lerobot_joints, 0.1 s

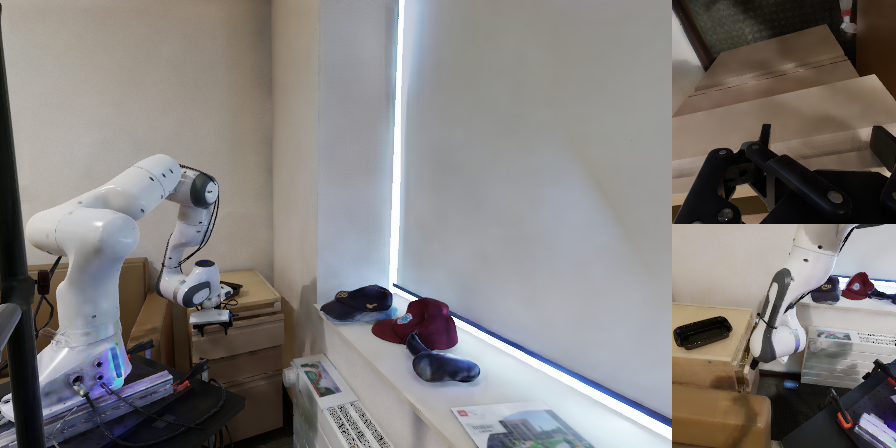R joints 9 58 13 -120 14 196 -40, 536 206 -96, 26 18 -95, -61 79 -2, 85. Camera -377 -814 531, 88 45 -13, 46 -89 1
{"j1.pos": 8.8, "j2.pos": 58.1, "j3.pos": 12.7, "j4.pos": -120.4, "j5.pos": 14.1, "j6.pos": 195.9, "j7.pos": -40.1, "grip.pos": 98}

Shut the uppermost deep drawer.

{"j1.pos": 11.9, "j2.pos": 61.7, "j3.pos": 12.1, "j4.pos": -113.6, "j5.pos": 15.9, "j6.pos": 195.2, "j7.pos": -38.5, "grip.pos": 99}
